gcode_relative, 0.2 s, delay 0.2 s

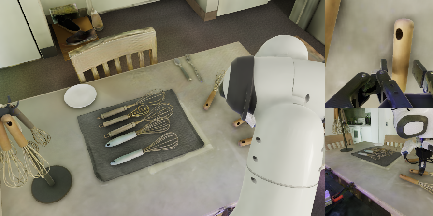R 506 -383 25, 18 -5 -98, 97 18 17, 41. Camera -28 204 958, 59 -24 -77, -37 -93 0

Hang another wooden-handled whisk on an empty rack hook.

G91 G1 X0.0 Y0.0 Z0.0 A0.0 B0.0 C0.0 S41.3
